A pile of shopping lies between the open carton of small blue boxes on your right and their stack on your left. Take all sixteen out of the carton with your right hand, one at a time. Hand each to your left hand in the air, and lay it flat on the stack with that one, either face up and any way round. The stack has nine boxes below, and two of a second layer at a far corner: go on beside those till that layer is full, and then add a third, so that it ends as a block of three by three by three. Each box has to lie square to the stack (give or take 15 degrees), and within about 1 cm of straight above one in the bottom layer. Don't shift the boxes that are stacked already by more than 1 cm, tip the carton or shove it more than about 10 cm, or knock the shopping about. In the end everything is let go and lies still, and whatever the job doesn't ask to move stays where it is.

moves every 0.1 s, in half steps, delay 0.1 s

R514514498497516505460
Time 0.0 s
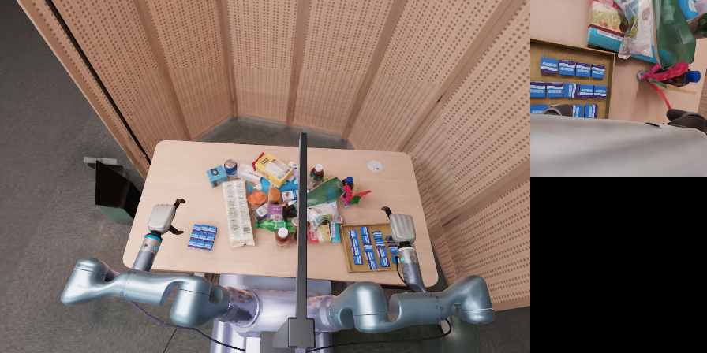C560 R616764351467587537486457589100e627691271 L421760356550581531503463593100e392683286

R530528495494534509460
R537542489492546514474
R543548488491552516490
R543550490491554518500
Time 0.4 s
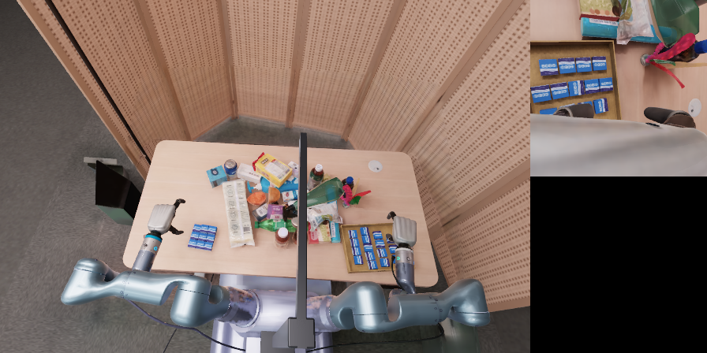C560 R622770350472587541511461591052e627697270 L421760356550581531503463593100e392683286

R543548490491554518500
R537550493493554518500
R537550493493554518500
R535552494491554518500
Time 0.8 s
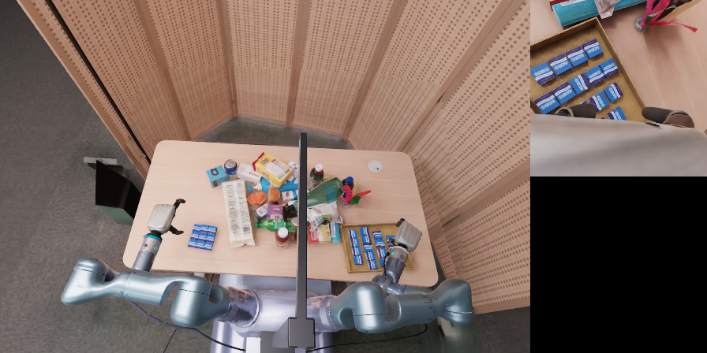C560 R631781348479587545550470581050e625709273 L421760356550581531503463593100e392683286

R537552493491554516500
R533554494493554516500
R531556492491554516500
R527558493491554516500
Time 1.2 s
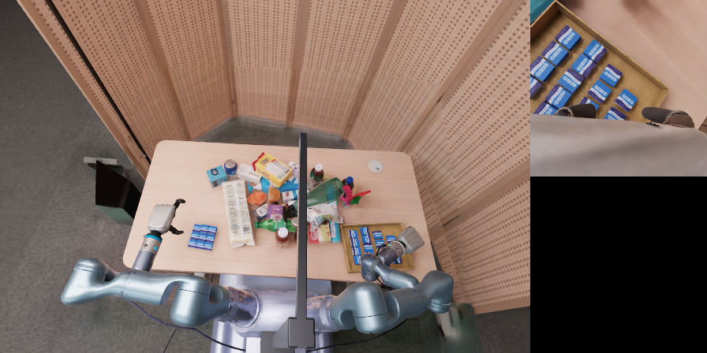C560 R639792346488588545580482557050e619720281 L421760356550581531503463593100e392683286

R526558495491554516500
R520560497491552516500
R514562498493552516500
R502554500494540513500
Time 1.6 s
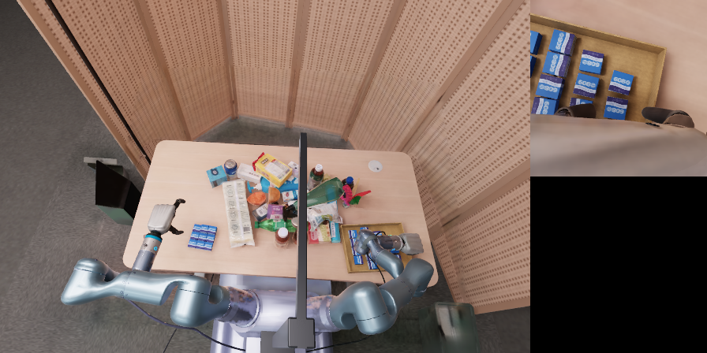C560 R646803345496590542597494522050e611728292 L421760356550581531503463593100e392683286

R494544503496528511500
R496524503497514507500
R494508503
hold
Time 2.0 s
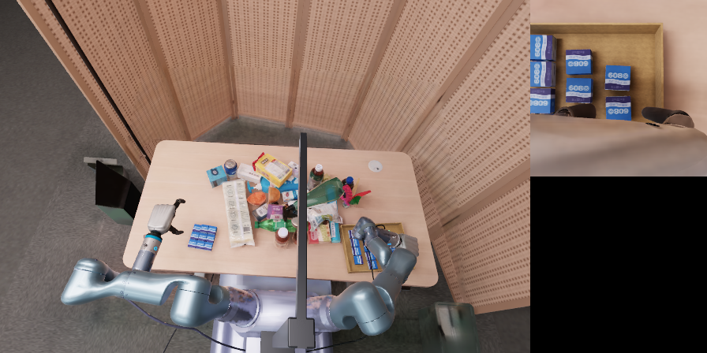C560 R646811345498591540600500505050e603731301 L421760356550581531503463593100e392683286

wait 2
R498506500
R498512500
R498516502
R500514502
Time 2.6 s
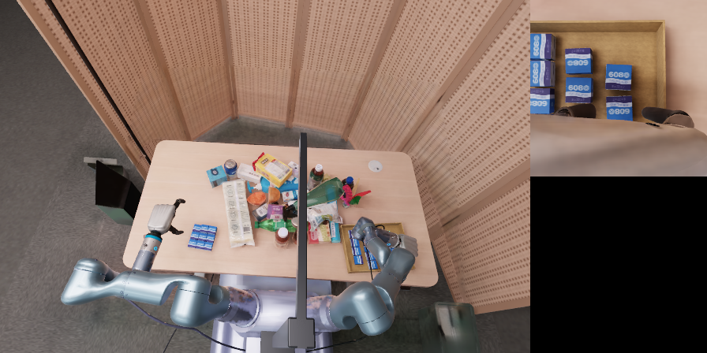C560 R646812345498592540600501504050e602732301 L421760356550581531503463593100e392683286

R500514502
R500512502
R498514502
R498514502
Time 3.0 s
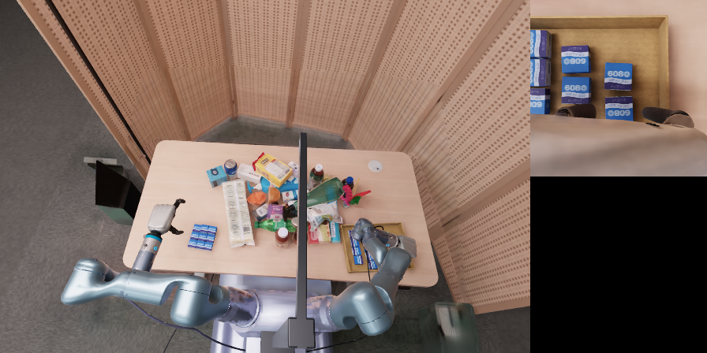C560 R646815345498592540600501504050e600733302 L421760356550581531503463593100e392683286

R498514502
R500514502
R500514502
R498514502
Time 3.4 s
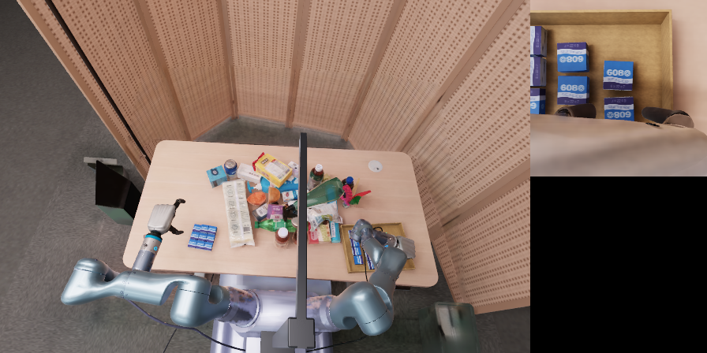C560 R646818345498592540600501504049e597735302 L421760356550581531503463593100e392683286

R498514502
R500512502
R502512502
R502512502
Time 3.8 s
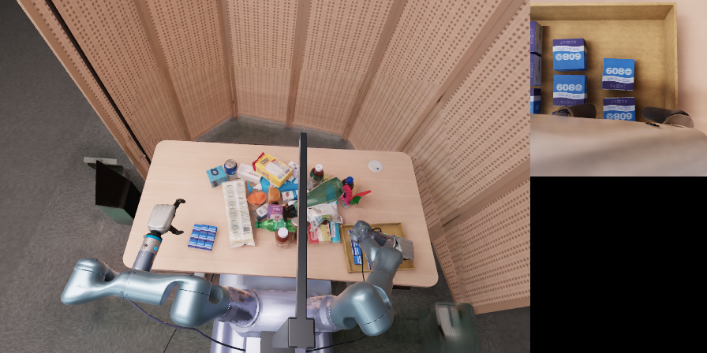C560 R646821345498592540600501504049e595736303 L421760356550581531503463593100e392683286

R502512502
R502508502
R502506502
R500506502
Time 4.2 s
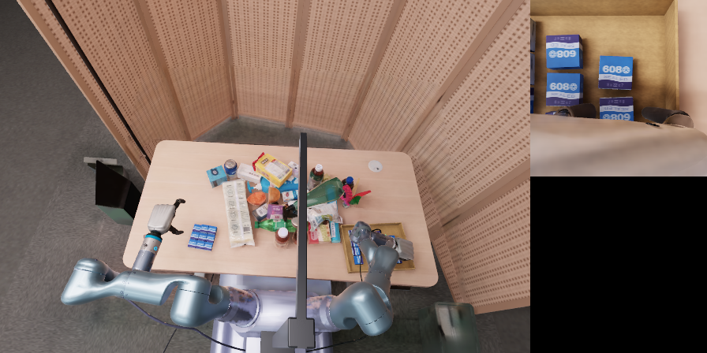C560 R647823345498592540600500505049e593737304 L421760356550581531503463593100e392683286

R498506502
R500500500
hold
R504498497
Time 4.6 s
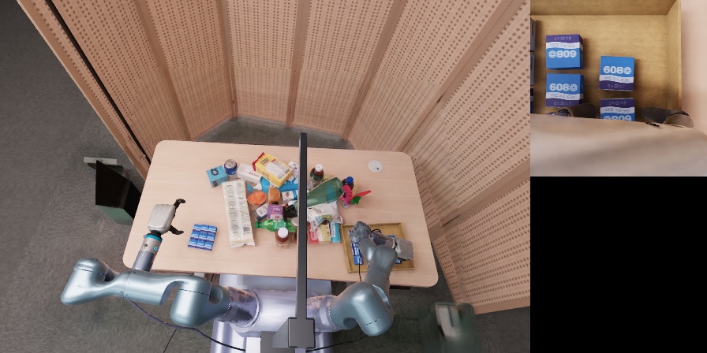C560 R646824345497592540600501505049e592737304 L421760356550581531503463593100e392683286

R504500497
hold
hold
hold
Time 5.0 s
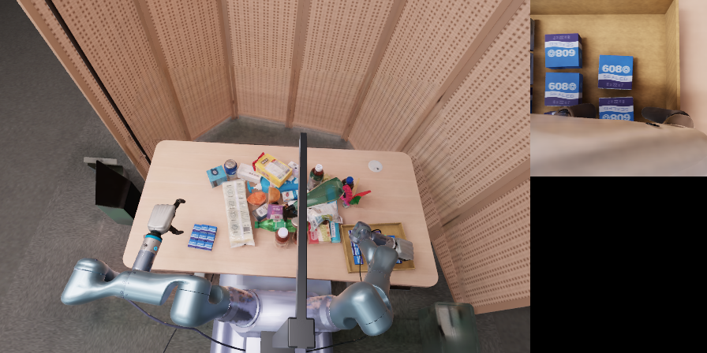C560 R647823345498592540600501505049e592737304 L421760356550581531503463593100e392683286

hold
R502500500500500498465 L500500500500500500460
R500500500500500498465 L500500500500500500460
R498500502500500500486 L500500500500500500482
R500498502500500500486
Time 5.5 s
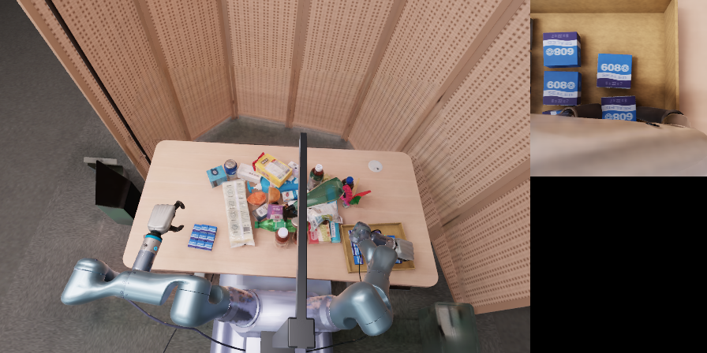C560 R647824344498592540600500505032e592737304 L421760356550581531503463593059e392683286

R500498502500500500486
hold
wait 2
L506498513500496498500
L515496526499492496500
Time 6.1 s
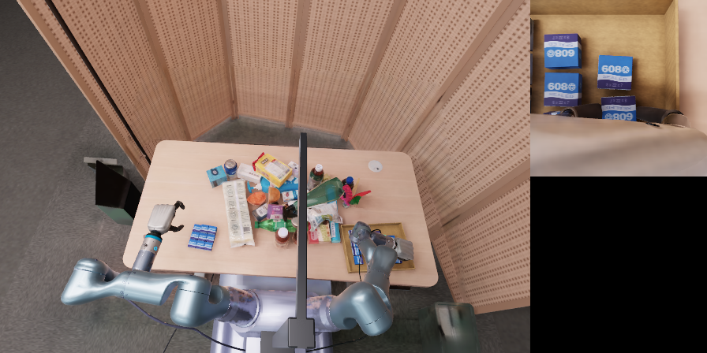C560 R647823345498592540600500505032e593737304 L421760357550581531502463593058e392683287

R500478500 L535492549496486491500
R498456500 L548490565496482487500
R497430496514496498490 L568486575492480479500
R489416498528492497490 L577484580490480475500
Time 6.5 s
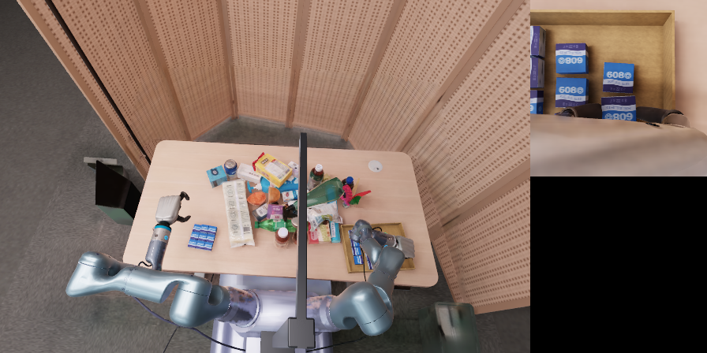C560 R645817346497590543600500506031e598734301 L427759367550579535489466593058e394684292

R479398494540484497490 L591480575487482472500
R462388501550476497490 L596480570485484470500
R444392504550470497490 L604480559482488467500
R431398510548466496490 L608480548480490467500
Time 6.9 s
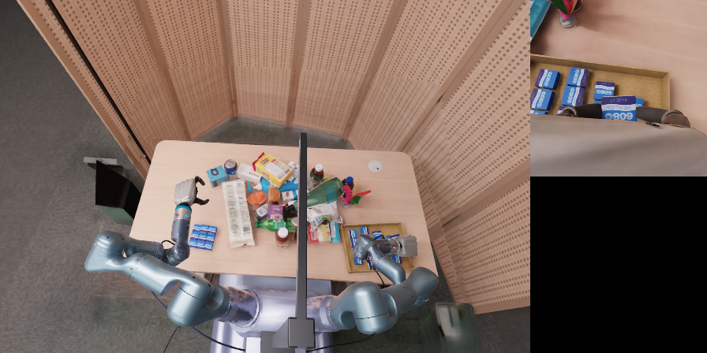C560 R637796348489572569598495520031e614728284 L443755383560572535470479593058e399686306

R415406515544462498490 L613480531476492466500
R407414516542458499490 L615478518474494466500
R400424520543456501490 L610480503474498466500
R392432521539454503490 L603480494472498466500
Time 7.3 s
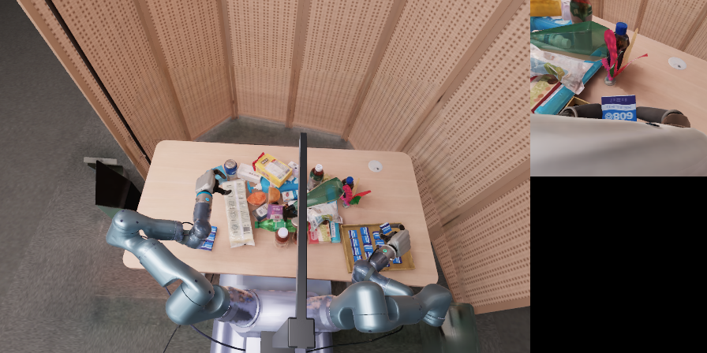C560 R619776352468546583589484543031e619725271 L465752388574561527462505592058e408682319

R386438522536450506490 L591482486470498469500
R383442525536448506490 L588480482472500468500
R380450523532446509490 L581484477470500469500
R378454522530444511490 L577486474468500471500
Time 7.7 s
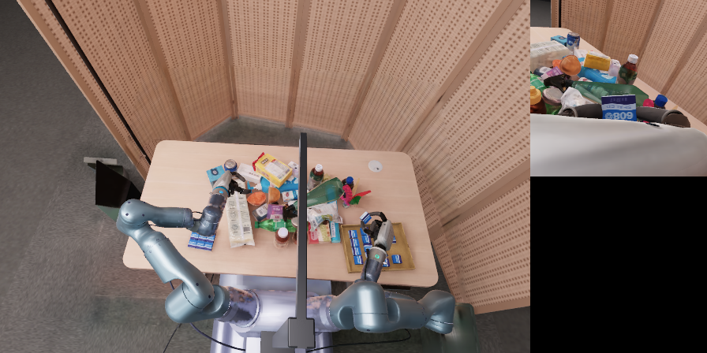C560 R595763357437520575570473566031e620722268 L484749384587547516465534587058e415676323

R376460522529444513490 L572488471468502471500
R376466522527444516490 L570488471466502471500
R378470522524444518490 L564490472466502471500
R378472520524446522490 L564488472466502471500
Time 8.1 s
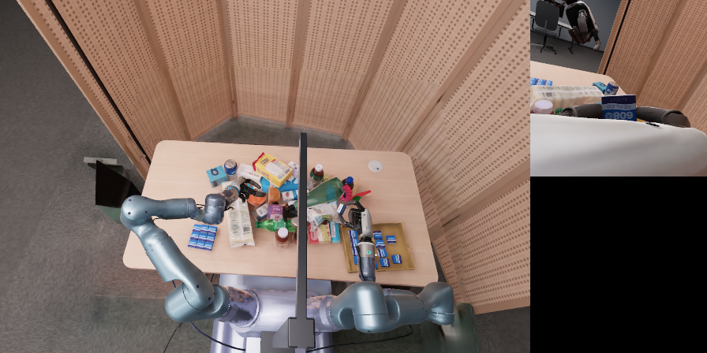C560 R571754362412497547544464582031e620721274 L498748378595531505476560576058e418672324

R379476517523446526490 L560492473465502474500
R379480515521446527490 L563492475465502474500
R384484512521450529490 L563494477467502475500
R388486510520454531490 L563496479470502479500
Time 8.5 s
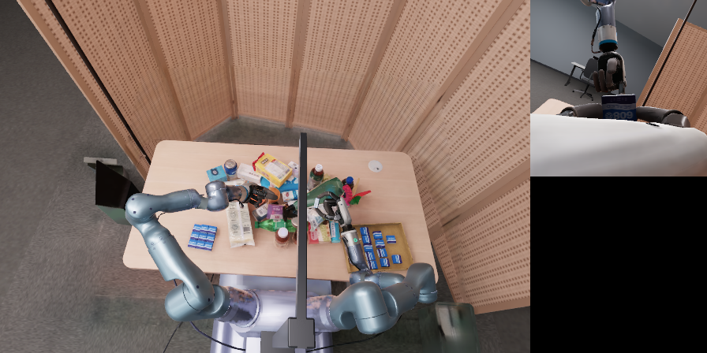C560 R547749366404472508520457588031e614726288 L510747372599515497490580559058e420673326

R404488507514468522490 L558498484482500489500
R419490504511480514490 L552500487493500497500
R447494501506490509490 L539502489
R464496500 L525504493
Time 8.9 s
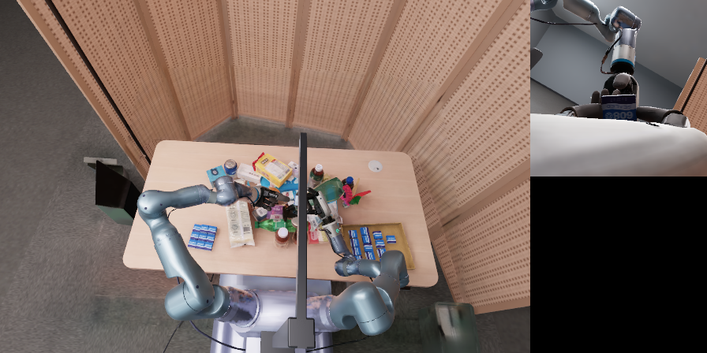C560 R531747368410459486509451587031e602734298 L520746369600507496496587550058e425676330

R484498501 L512502498
R494498499 L504500499
hold
hold
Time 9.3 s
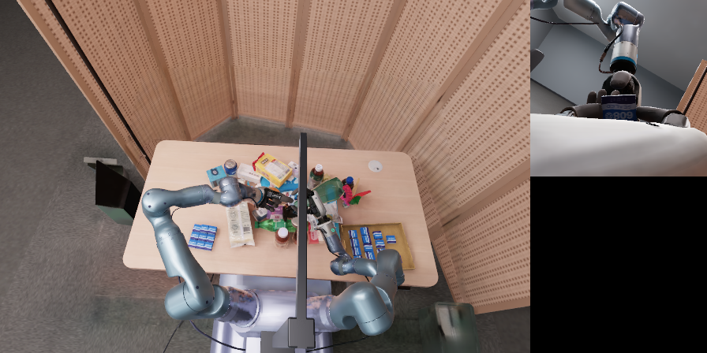C560 R526747368410458485508450586031e599735300 L523747368600507495496586550058e427676332

hold
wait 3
L504500501500500500460
L504500501500500500460
R500496498 L500502500500498500485
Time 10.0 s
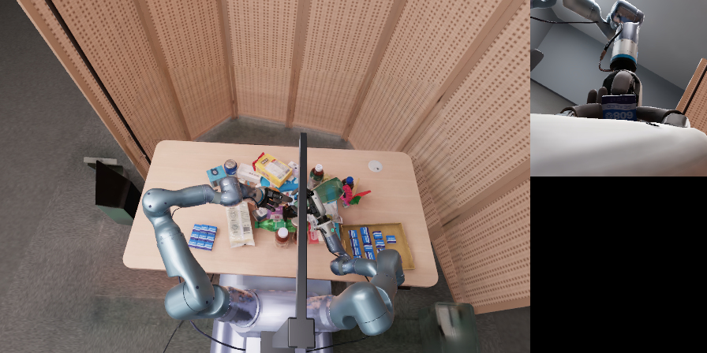C560 R526747368410459485508451587031e599735300 L524746368600507495497586550033e427676332

R498496498 L498504500500498500485
R497498496 L498504500500500500485
R497498496 L498504500
R497498496 L498504500
